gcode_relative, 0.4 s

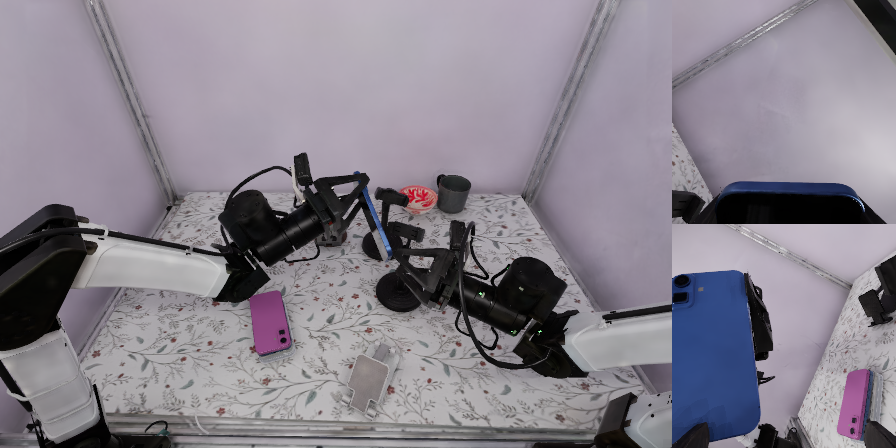R 231 -91 237, 49 87 9, 43 -15 -89, 93. L 303 -21 340, 47 -83 30, -54 0 84, 71. Camera -174 4 668, 76 3 -64, 2 -100 -2

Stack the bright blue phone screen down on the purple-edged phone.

T1 G91 G1 X1.4 Y0.7 Z-9.5 A-0.6 B0.6 C-0.1 S94.2
T2 G91 G1 X-0.3 Y0.3 Z0.3 A0.0 B0.0 C0.0 S54.5
